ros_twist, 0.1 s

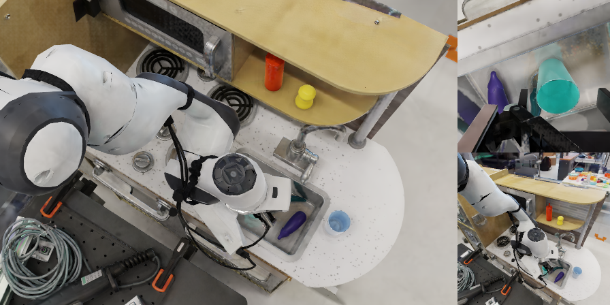R 541 -168 9, 15 -5 -99, 30 95 0, 75. Camera 287 -270 1078, 29 19 -94, 56 -83 0

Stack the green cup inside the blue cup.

twist: {linear: {x: 0.003, y: 0.001, z: -0.022}, angular: {x: 0.00, y: 0.00, z: 0.00}}
gripper: {position: 0.074}
